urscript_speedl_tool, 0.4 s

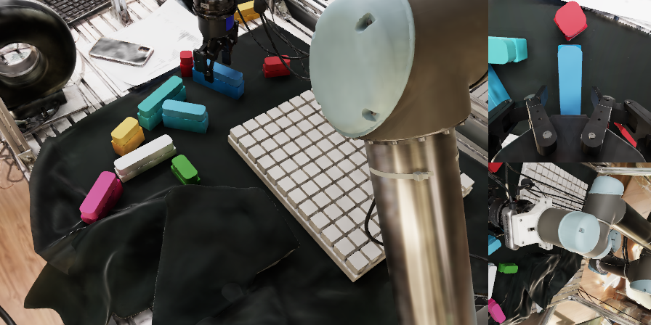R -50 663 763, 0 100 0, 52 0 86, 66. Camera 716, 1 80 60, 100 -2 0

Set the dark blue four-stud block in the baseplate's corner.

speedl(in_tool([-0.002, -0.001, 0.010, 0.00, 0.00, 0.00]), a=5)
rq_move(60)
